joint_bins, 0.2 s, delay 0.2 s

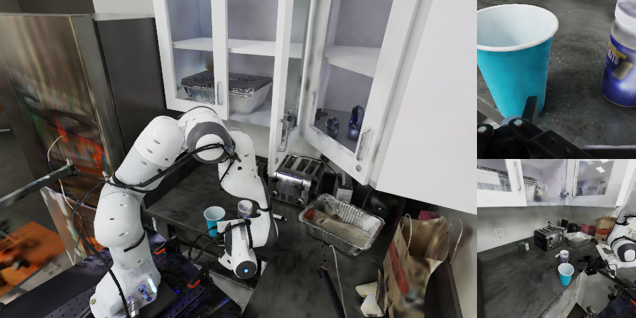R joints -31 37 -4 -141 94 110 1, 425 -37 84, 59 72 -37, 78 -63 0, 88. Camera -224 -656 943, 65 58 -49, 67 -74 0

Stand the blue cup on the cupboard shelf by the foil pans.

129 135 129 133 118 126 125 255
